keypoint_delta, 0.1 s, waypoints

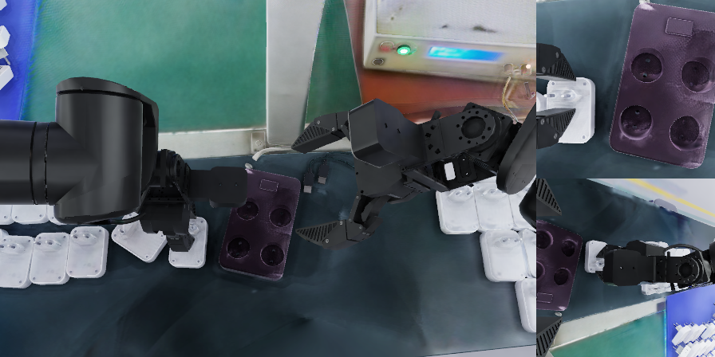R 31 556 171, -70 71 -2, -3 0 100, 108. L -136 716 161, 0 100 0, -3 0 -100, 33. Camera 757, 0 95 32, 100 0 0

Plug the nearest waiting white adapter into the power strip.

R500500500 L500503499501500533499500467
